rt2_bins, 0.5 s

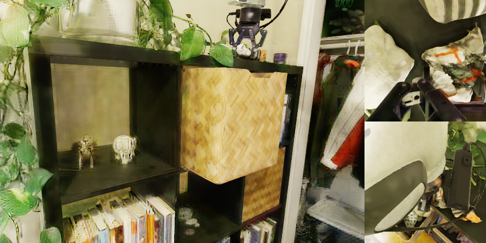R 635 -39 16, 14 -6 -99, -90 -43 -10, 55. Camera 81 686 -79, 77 -61 -19, -61 -79 3

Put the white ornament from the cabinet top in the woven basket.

0 128 128 128 128 128 129 217
